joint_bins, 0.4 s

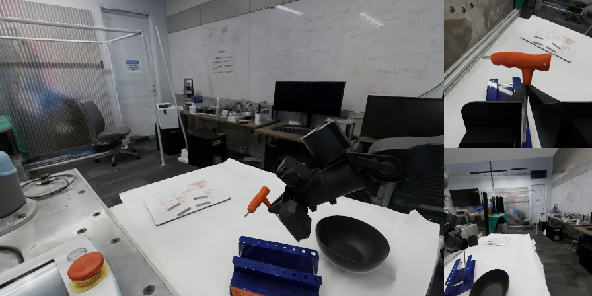R joints 20 113 88 -16 -5 -11, 514 202 190, 68 34 -65, 51 -85 9, 3. Camera 234 530 490, 78 -53 -34, -57 -82 -2

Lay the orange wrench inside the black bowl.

121 127 124 123 124 165 0
